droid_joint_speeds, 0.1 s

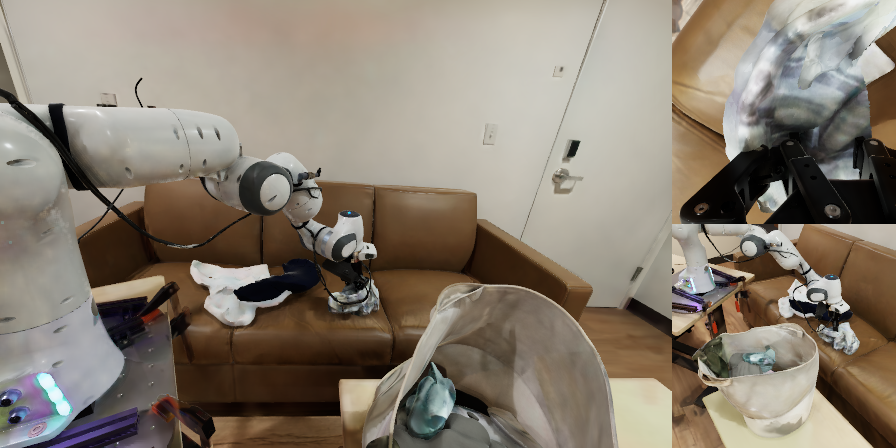R joints 18 87 -2 -53 1 152 2, 739 225 103, 20 6 -98, -27 96 0, 39. Camera 156 -459 722, 53 77 -36, 83 -55 7

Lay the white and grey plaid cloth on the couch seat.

[0.00, -0.01, 0.00, -0.02, 0.00, 0.01, 0.00, 0.99]
